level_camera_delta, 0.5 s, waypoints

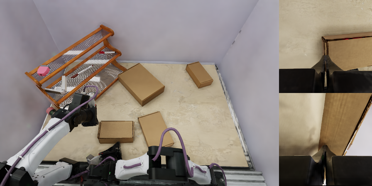R -115 838 244, -19 52 83, -17 -85 50, 0. L -220 762 338, 19 86 47, 98 -20 -2, 0. Camera 856, 0 83 56, 100 0 0

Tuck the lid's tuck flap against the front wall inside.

R495501504500499502500 L500500500500500500500
